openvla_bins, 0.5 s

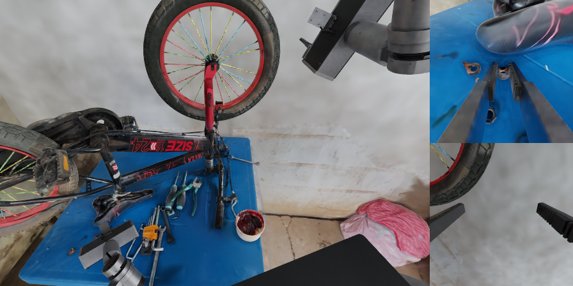R 237 -291 478, 1 -62 78, 35 -73 -59, 92. L -398 327 767, -49 9 87, 79 -38 48, 15. Base. Head -19 38. Camera 748, 0 -79 -62

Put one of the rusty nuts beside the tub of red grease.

128 128 128 128 128 128 254 128 128 128 128 128 128 18 128 128 128 128 128
